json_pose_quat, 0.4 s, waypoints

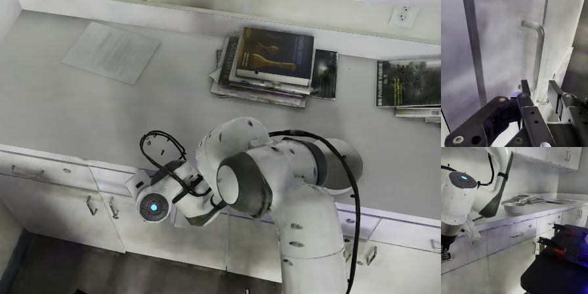R 548 345 -84, 52 10 -85, -84 23 -49, 28. Camera -140 191 1239, 54 -4 -84, -8 -100 0
{"arm": {"position": [0.548, 0.345, -0.084], "rotation": [0.244, -0.607, 0.745, -0.131], "gripper": 0.028}}

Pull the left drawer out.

{"arm": {"position": [0.572, 0.353, -0.130], "rotation": [0.243, -0.605, 0.747, -0.129]}}
